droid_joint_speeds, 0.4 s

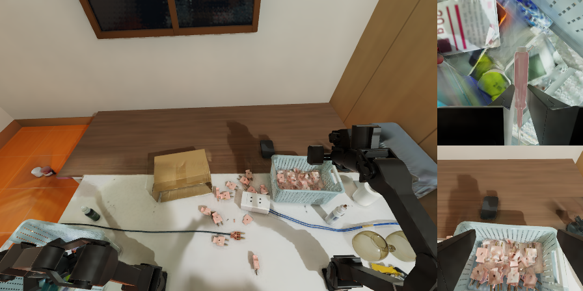R joints 0 69 74 -44 -1 1, 351 -306 286, 78 1 -62, 1 -100 -2, 86. L joints 84 92 61 -55 4 54, 42 594 57, 8 6 -99, 49 -87 -1, 9. Camera -74 67 817, 66 1 -75, -2 -100 -3

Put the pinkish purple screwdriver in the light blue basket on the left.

[0.00, 0.00, 0.00, 0.00, 0.00, 0.00, 0.00, 0.00, 0.00, 0.00, 0.01, 0.00, 0.00, 0.76]
